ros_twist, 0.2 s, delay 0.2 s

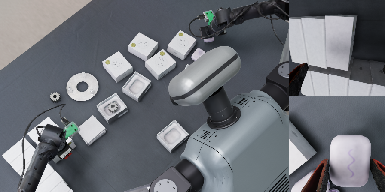R 423 -431 57, 30 -15 -94, -45 -90 0, 46. L 419 374 145, 25 1 -97, -97 -6 -25, 91. Camera -81 399 1390, 32 -28 -90, -66 -75 0

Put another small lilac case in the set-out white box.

right_twist: {linear: {x: -0.011, y: 0.141, z: 0.314}, angular: {x: 0.02, y: 0.11, z: 0.48}}
right_gripper: {position: 0.000}
left_twist: {linear: {x: 0.000, y: 0.000, z: 0.000}, angular: {x: 0.00, y: 0.00, z: 0.00}}
left_gripper: {position: 0.091}
